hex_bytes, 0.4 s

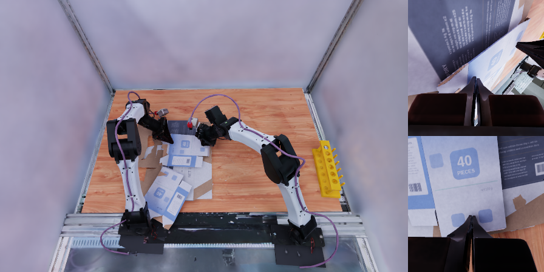R -26 911 530, -65 75 15, 22 0 97, 0. L -178 914 550, 71 71 -4, 71 -71 -1, 0. Camera 953, -2 85 53, 100 2 0

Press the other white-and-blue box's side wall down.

7F47E880681D7DD80BFFF7EB7AA85380680E7FFFFF
